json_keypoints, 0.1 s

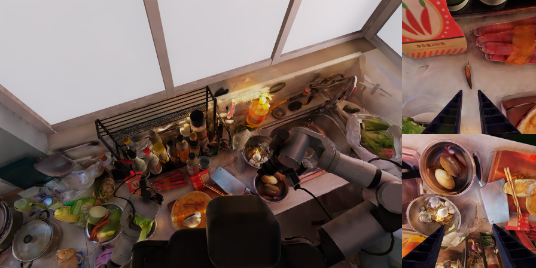R 321 -231 289, 0 0 -100, -50 86 0, 69. L 275 307 60, 34 8 -94, 22 -98 0, 25. Camera 40 55 1202, 46 -1 -89, -5 -100 -2
{"right": {"points": [321.4, -231.5, 409.1, 343.7, -269.4, 288.9, 299.1, -192.6, 289.3]}, "left": {"points": [234.3, 297.4, 172.8, 280.0, 284.8, 60.3, 270.1, 328.4, 60.3]}}

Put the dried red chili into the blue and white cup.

{"right": {"points": [321.4, -231.5, 409.1, 344.1, -270.0, 288.9, 298.9, -192.1, 289.2]}, "left": {"points": [236.1, 298.1, 161.2, 281.2, 286.1, 48.5, 271.4, 328.6, 48.5]}}
